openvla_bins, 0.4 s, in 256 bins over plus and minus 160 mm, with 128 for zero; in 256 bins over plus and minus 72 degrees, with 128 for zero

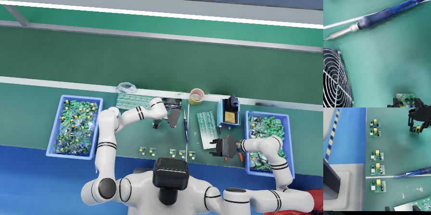R 268 214 1034, -49 22 84, 10 -95 30, 45. L -23 96 1151, -2 31 95, -33 89 -30, 32. Camera 1166, 1 -31 -95

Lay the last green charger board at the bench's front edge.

128 128 128 128 128 128 183 137 167 96 129 107 63 0
